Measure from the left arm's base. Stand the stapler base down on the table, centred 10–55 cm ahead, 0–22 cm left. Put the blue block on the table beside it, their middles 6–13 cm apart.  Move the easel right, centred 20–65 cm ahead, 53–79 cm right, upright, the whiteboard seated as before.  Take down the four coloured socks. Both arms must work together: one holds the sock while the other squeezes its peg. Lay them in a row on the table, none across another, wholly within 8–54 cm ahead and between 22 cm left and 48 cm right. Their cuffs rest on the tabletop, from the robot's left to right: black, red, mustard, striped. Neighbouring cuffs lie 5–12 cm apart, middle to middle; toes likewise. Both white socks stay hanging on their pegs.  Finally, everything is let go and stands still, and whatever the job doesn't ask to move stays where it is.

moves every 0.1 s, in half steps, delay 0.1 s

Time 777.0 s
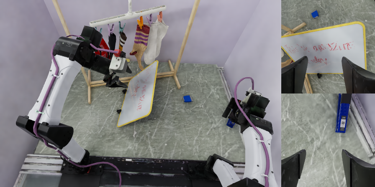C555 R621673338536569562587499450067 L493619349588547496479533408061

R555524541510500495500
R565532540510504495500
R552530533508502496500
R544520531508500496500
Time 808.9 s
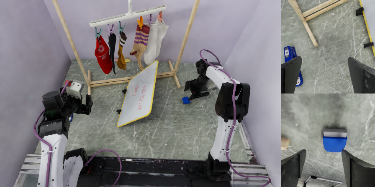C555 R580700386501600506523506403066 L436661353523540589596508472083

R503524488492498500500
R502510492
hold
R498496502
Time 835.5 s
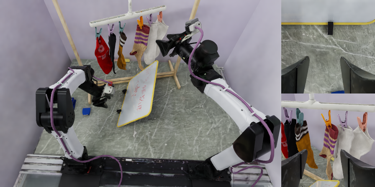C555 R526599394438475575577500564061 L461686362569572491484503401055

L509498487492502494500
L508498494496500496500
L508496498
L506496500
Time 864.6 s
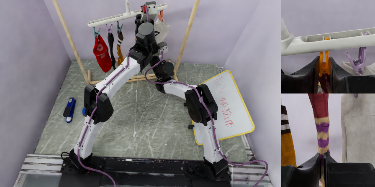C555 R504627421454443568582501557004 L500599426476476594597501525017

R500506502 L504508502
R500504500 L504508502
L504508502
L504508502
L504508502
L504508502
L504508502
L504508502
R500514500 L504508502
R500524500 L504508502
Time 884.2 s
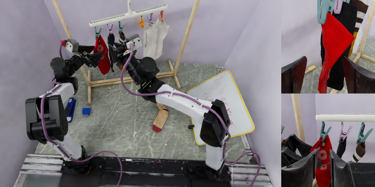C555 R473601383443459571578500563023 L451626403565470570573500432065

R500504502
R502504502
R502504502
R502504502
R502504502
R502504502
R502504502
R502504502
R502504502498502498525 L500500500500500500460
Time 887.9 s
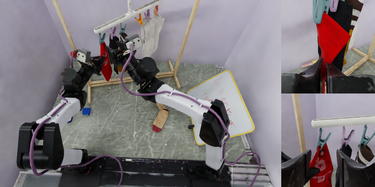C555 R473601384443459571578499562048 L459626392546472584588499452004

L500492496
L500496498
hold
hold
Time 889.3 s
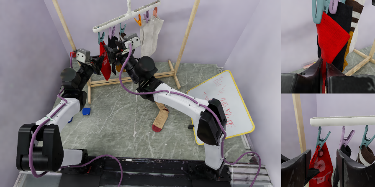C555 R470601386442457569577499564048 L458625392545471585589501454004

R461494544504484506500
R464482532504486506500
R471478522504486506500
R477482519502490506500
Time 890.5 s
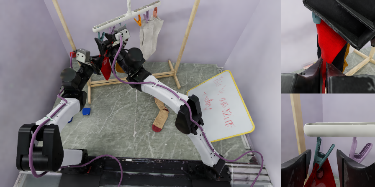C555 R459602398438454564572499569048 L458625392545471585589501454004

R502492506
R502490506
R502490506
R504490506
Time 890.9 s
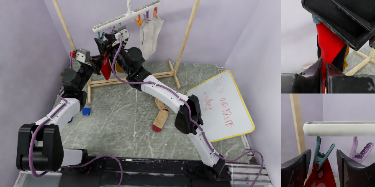C555 R459602398438454564572500570048 L458625392545471585589501454004

R502494504
hold
hold
R496502498
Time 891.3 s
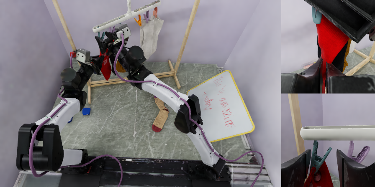C555 R459601399438453563571500570048 L458625392545471585589501454004

hold
hold
hold
hold
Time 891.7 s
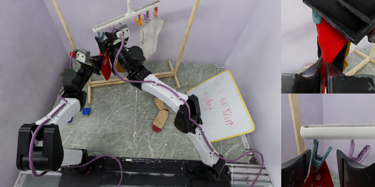C555 R459601399438454563571500571048 L458625392545471585589501454004

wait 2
R498500496500500500460 L504500504
R496498494500500500460 L506502506
R496498492500502500464 L511502509
R502500500500506500484 L509496510
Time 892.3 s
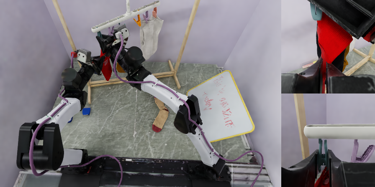C555 R458601398436454561569500573017 L459626392545472585588500453004

R502500502500506500484 L506492508
R504500504502506500484 L502486506
R506500506502506500490 L498480502
R506500506502506500490 L498476502506498500496
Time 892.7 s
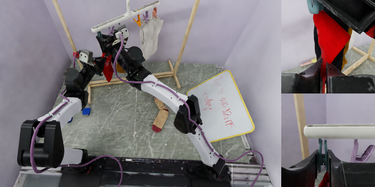C555 R458601398436454561569501572017 L460628393546474585588499452004

R506500506502506500490 L498478502506498500496
R506500506502506500490 L498476502506498500496
R506500504 L498478502506498500496
R504500504 L498478500506498500496
R504500504 L500484500
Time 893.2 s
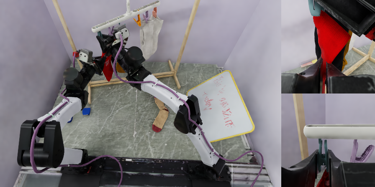C555 R458601398437453562570500572017 L460627394546473585588499452004

L500488500
L500492498
L500496498
hold
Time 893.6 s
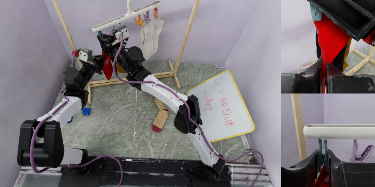C555 R458601398437453563571500571017 L460626394545471585588500453004

hold
hold
hold
hold
R498504500
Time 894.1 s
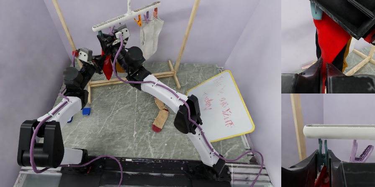C555 R459601398438453563571500570017 L460626394545471585588500453004

R498504500
R498504500
R498504500
R498504500 L500516498
R498504500 L500530498
R498504500 L496536492
R498504500 L493546486
R498504500 L484542471490500501496
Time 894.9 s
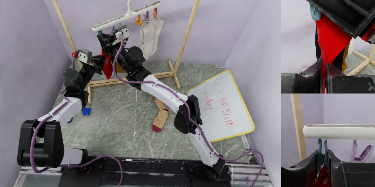C555 R459601398438453562571500570017 L460626393545469584588501453004

R498504500 L476534461488500503496
R498504500 L475520451488502503496
R498504500 L473518456488502505496
L480534465482502505496
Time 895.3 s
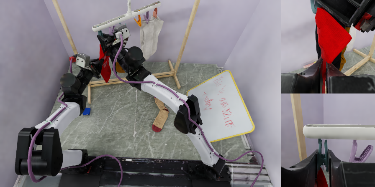C555 R459600398438452562571500570017 L457626387544469584589502454004

R498506502 L488544475480504503496
R498506500 L489546479478504503496
R498506500 L489550483478502503496
R498504500 L487552485478502503496
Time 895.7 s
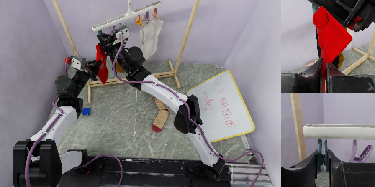C555 R459601398438452563571500570017 L456624383545470584589503454004

L487552485478502503496
L487552487478502503496
L490550493480502501496
L496550496482502501496
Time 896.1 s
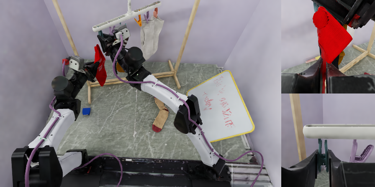C555 R459601398438452563571500570017 L454624381546473585588503453004

L496550498482502501496
L496550500484500501496
L496546500484500501496
L496540500486500501496
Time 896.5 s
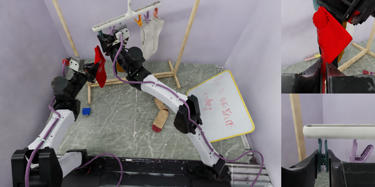C555 R459601398438452563571500570017 L454627380546475585588502453004

L496524500492500500496
L498510500
hold
hold
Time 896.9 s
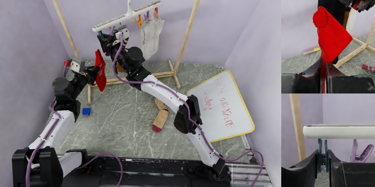C555 R459601399438453563571500570017 L454631380546480587588500453004

L500496500
L500494500
L500494500
L500496500
L500496500
L500496500
L500496500
L500496500
R504498502500500500532 L509512475490506497496
R506498506500500500532 L517530453480510493496
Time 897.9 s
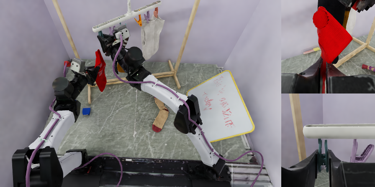C555 R459601399438453563571500570017 L454631380546480586588500453004

R508498506500500500529 L519538443475512491496
R508494504 L536548440467514490496
R506492502 L551558443461516488496
R508490502 L563568444455516487496
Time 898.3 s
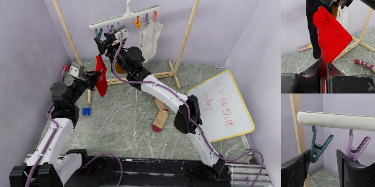C555 R458602399437455563571500570048 L456631373549482585586498450004

R508490504 L571572440453516487496
R510490503 L569570442451514487496
R510490503 L565572444451510489496
R510488503 L542562463459504490496
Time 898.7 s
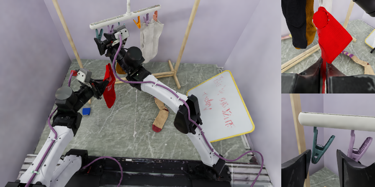C555 R458603399437455563571500570048 L466636363558491581580488442004

R527486490 L536564458459504492496
R545484477 L533566452457504491496
R556478465 L541566441457506491496
R571444454509502512500 L544568429455512491496
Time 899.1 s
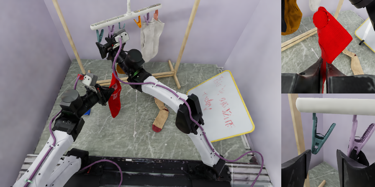C555 R459611399435461565571499570048 L473643355562502578576475440004

R579412445517502519500 L536574428453510491496
R577410447519504523500 L526574434453508491496
R580442457521508523500 L523580445449510491496
R582476469521512523500 L521582457447510493496
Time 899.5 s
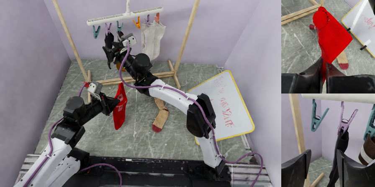C555 R466611395435461566572499570048 L479649346568510573571465439004

R567486480519512519500 L514568473456508495496
R566496490521516519500 L514564495460510494496
R570490494523520523500 L513558515462512494496
R572496492525522523500 L512554525464512494496
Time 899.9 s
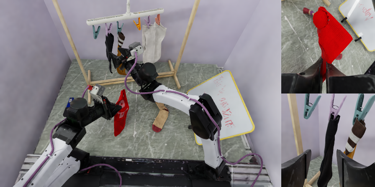C555 R474617392439456566573499568048 L481657342571521568568452444004

R576512497523526521500 L511548547468512494496
R578514499525528523500 L512528559475512491496
R572522502523526521500 L512506567483512489496
R554518505517522517500 L513504575485512489496
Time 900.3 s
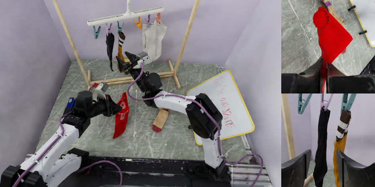C555 R482622392447447566579499562048 L480670349572536560567441455004

R536510504513516511500 L515508577485514489496
R526492500508512508500 L516510567487514491496
R522486499508508508500 L514520565485514491496
R518492501504508504500 L514528563483514491496
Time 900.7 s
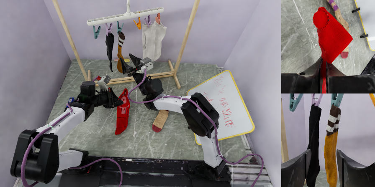C555 R485625392452442566581499558048 L481675359574541554565435461004

R516496501502508504500 L513524555488514493496
R512500503500506502500 L513536553484514493496
R508502502 L515542551482514493496
R504500502 L513530543484512493496
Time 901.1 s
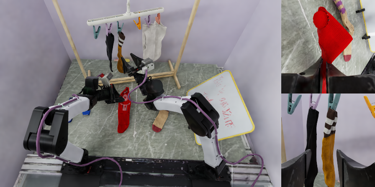C555 R487624392455440566583500556048 L482683368577545546562429466004

L512538539480512493496
L512536527480512493496
L514536527478512493496
L509532513480510495496
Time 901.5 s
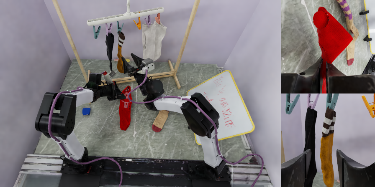C555 R488624392456440567584500555048 L483689376579547540560426470004

L508528506480510495496
L508522502482510495496
L508522506482510495496
L508522504482508495496
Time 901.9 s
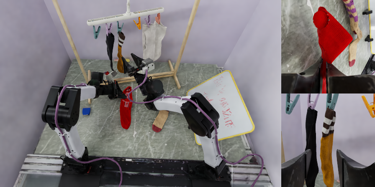C555 R488624392456440567584500555048 L484693379580549535559424473004

L506522500484508495496
L506518498484508495496
L506518500484508495496
L508518500484506495496
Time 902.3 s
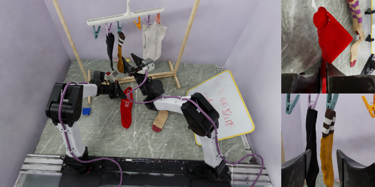C555 R488624392456440567584500555048 L484696381580550532558423476004

L506514496486506495496
L506508492488506495496
L506502492490506495496
L506500492492506494496
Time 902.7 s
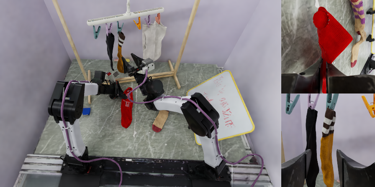C555 R488624392456440567584500555048 L484698381580551530558422478004

L506502492492504494496
L506502492492504494496
L504504492492504496496
L504502494494504496496
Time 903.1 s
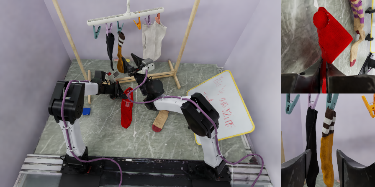C555 R488624392456440567584500555048 L485698381581551529557421478004

hold
hold
hold
hold
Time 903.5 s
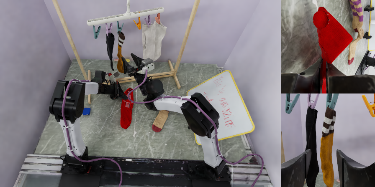C555 R487624393456440567584500555048 L485698380582550526556419480004

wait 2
L498500502502498502519
L498500502500498502519
L498500502500498500517
hold
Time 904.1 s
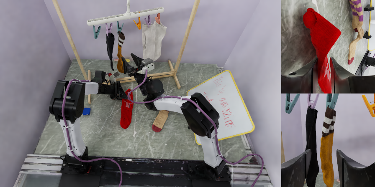C555 R487624393456440567584500555048 L485698380583550526555419480021

hold
hold
hold
R485506523502512500500 L478482493502498502500
R471514548502524500500 L455464487
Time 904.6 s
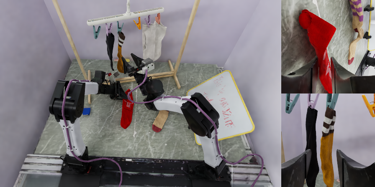C555 R487624393456440567584500555048 L485698380582550526556419480021

R471514546502522500500 L457464485
R463534556498524496500 L457438481508496504500
R461546558494522494500 L467418476516496505500
R465530544496516496500 L478430473514498505500
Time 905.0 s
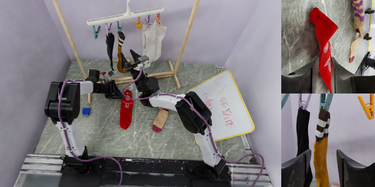C555 R486623399463438569588500548048 L478696381580552530558420482021

R463528544496512496500 L474424475519492511500
R463532544494508494500 L473428480521486515500
R466522536498506496500 L477450479513486515500
R464528542496504494500 L475438483519480519500
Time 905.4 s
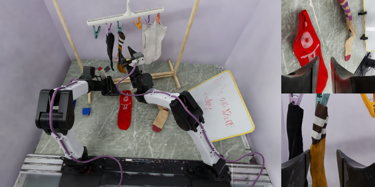C555 R482624407468437571591501541048 L475682379578550538560424474021

R465534546494502492500 L473430490523476521500
R468528540496502494500 L475450487517478517500
R476530528496502494500 L475436489521474519500
R487534517494502494500 L474434494523472519500
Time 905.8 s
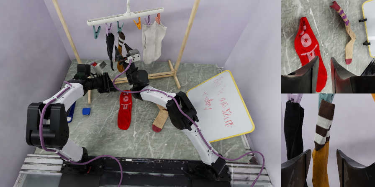C555 R478624411468437571591500541048 L471671378571549551568433470021

R491528513496502494500 L477456491515476517500
R493524510 L475442491519474519500
R492522508 L477438491521472519500
R494520508 L483454491517476517500
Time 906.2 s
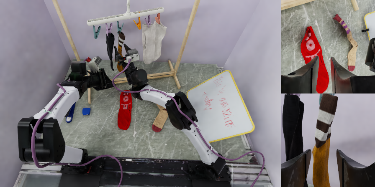C555 R477625412467439572591500541048 L467661378561547564576442470021

R496516506 L479438491523474517500
R500506504 L476432493525472519500
L478448495519474515500
R502492498 L480434497523472517500
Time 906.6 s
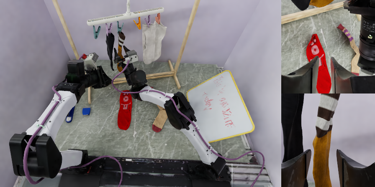C555 R476629413466441573591498541048 L465652377551542575583452471021

R502492498 L478422501527470518500
R502494498 L482432503523474517500
R502496498 L483412509529472516500
R502496498 L483402513533470518500
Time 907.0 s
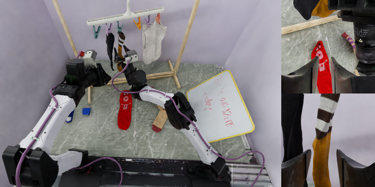C555 R476628413467440573591498540048 L464644377540538583588461475022

R502496498 L487416513529474516500
R502496498 L491406515531472518500
R502496498 L489398519533470520500
R502496498 L491402521533472518500
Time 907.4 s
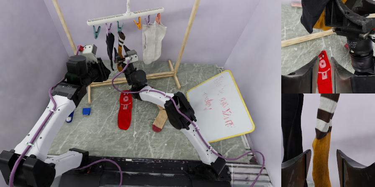C555 R476628413467440573592498540048 L464634378531530590593469479022

R502496498 L491398525533470520500
R502496498 L490402529533468520500
R502496498 L492410529531470518500
R502496498 L496402532535468518500
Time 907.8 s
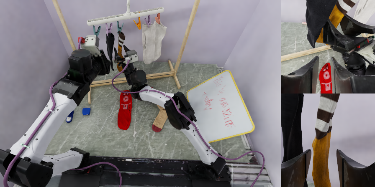C555 R476628413467440573592498540048 L466622381520520596597480484022

L496398532537466518500
L498402530535470516500
L510402535537470514500
L514408537535468514500
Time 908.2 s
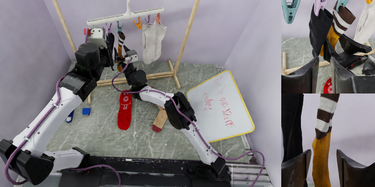C555 R476628413467440573592498540048 L468611385510509599599490491022

L520414535533470512500
L522428533529474510500
L516440525526476506500
L513446521524480505500
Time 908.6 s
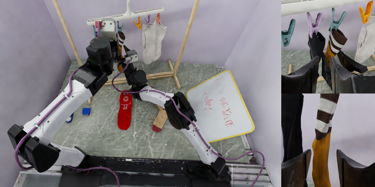C555 R476628413467440573592499540048 L473603391501498600600499499022

L515452515520482503500
L513456513518486501500
L510460507516486499500
L510464505514488499500
